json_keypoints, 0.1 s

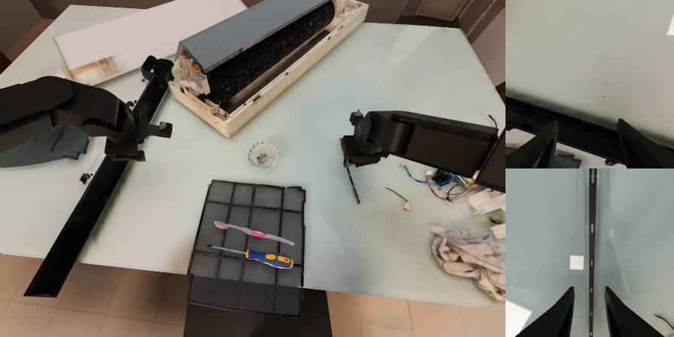R 550 -257 34, 2 1 -100, 4 -100 -1, 31. L 544 305 116, 22 1 -98, -97 -5 -22, 60. Base. Camera 216 27 582, 50 0 -87, 0 -100 0
{"right": {"points": [548.4, -258.2, 154.5, 549.2, -231.7, 34.7, 551.3, -282.2, 34.2]}, "left": {"points": [517.2, 304.2, 233.3, 504.9, 303.2, 107.4, 582.4, 307.4, 125.0]}, "base": [0.0, 0.0, 0.000]}

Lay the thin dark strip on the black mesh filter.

{"right": {"points": [547.9, -257.3, 147.8, 548.4, -229.7, 28.1, 550.6, -282.1, 27.5]}, "left": {"points": [517.3, 304.1, 233.5, 504.8, 303.0, 107.6, 582.9, 307.3, 125.3]}, "base": [0.0, 0.0, -0.001]}
